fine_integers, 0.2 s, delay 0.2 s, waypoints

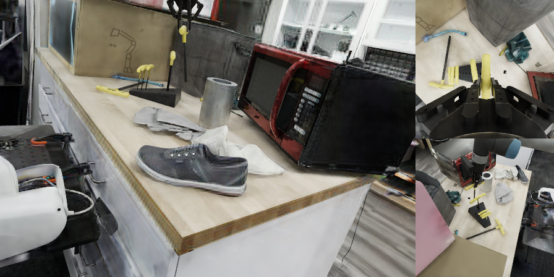R 708 268 291, 20 10 -97, 78 -62 9, 19. Camera 130 -665 300, 61 70 -36, 79 -58 20
70820,26838,29063,-28021,-13629,-3511,1909

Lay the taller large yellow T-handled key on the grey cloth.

70171,25944,29188,-27950,-13703,-3416,0
